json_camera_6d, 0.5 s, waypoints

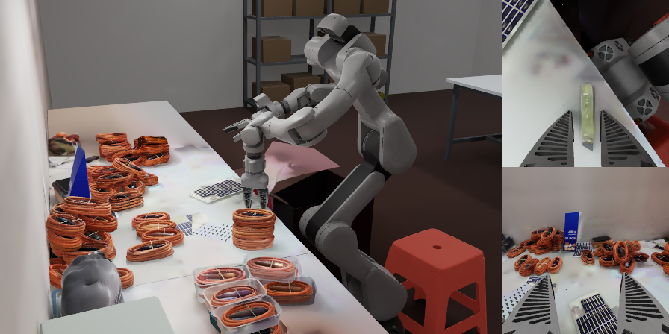R -81 -133 2197, -87 46 -16, -33 -32 89, 119. L 21 165 2086, 4 87 49, 97 8 -22, 48. Camera 893, 0 -94 -34
{"right": {"position": [-0.081, -0.133, 2.197], "rotation": [-0.359, -0.830, -0.426, -0.327, -0.315, 0.891], "gripper": 0.119}, "left": {"position": [0.021, 0.165, 2.086], "rotation": [0.235, -0.484, 0.843, 0.971, 0.084, -0.223], "gripper": 0.048}}

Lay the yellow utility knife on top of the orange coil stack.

{"right": {"position": [-0.081, -0.133, 2.197], "rotation": [-0.359, -0.830, -0.426, -0.327, -0.315, 0.891], "gripper": 0.119}, "left": {"position": [0.023, 0.168, 2.089], "rotation": [0.235, -0.486, 0.842, 0.971, 0.083, -0.224], "gripper": 0.003}}
